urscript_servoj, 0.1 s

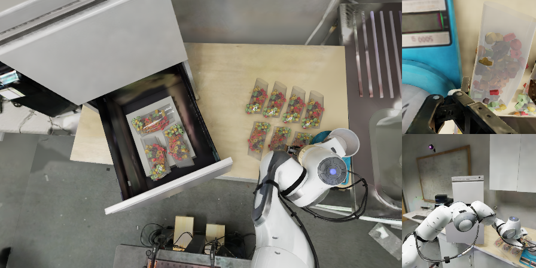R joints -54 45 15 -90 -4 152 -27, 600 -498 49, 33 -10 -94, 27 96 -1, 75. Camera 438 -208 952, 24 12 -96, 3 -99 -11
servoj([-0.9402, 0.7913, 0.2632, -1.5625, -0.0656, 2.6487, -0.4645])
rq_move(37)

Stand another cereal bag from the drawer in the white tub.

servoj([-0.8730, 0.6381, 0.2270, -1.5909, -0.0948, 2.4955, -0.3917])
rq_move(18)
